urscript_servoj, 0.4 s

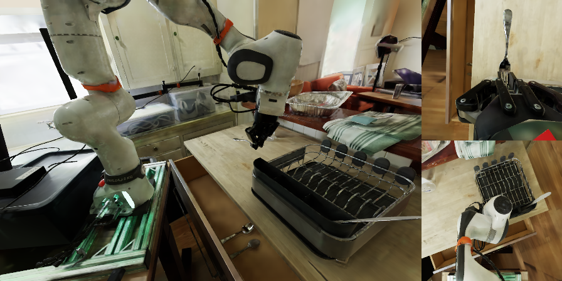R joints -16 4 10 -132 16 127 51, 483 -5 194, -12 25 -96, 92 38 -1, 23. Camera 282 -537 497, 6 90 -44, 99 -11 -11
servoj([-0.2799, 0.0752, 0.1708, -2.2994, 0.2771, 2.2222, 0.8814])
rq_move(190)

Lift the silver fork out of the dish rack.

servoj([-0.2250, 0.1632, 0.2203, -2.3736, 0.3505, 2.3986, 0.8941])
rq_move(254)
